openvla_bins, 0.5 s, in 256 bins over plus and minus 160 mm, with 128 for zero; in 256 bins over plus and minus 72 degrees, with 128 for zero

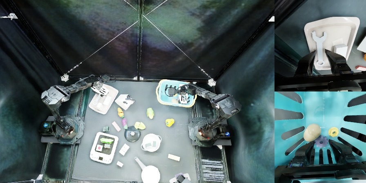R 327 60 1324, -7 41 91, 6 -91 41, 53. L -284 25 1332, -1 40 91, 87 46 -19, 32. Camera 1248, 1 -41 -91

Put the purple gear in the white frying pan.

129 124 118 129 128 128 50 127 123 113 128 128 128 134
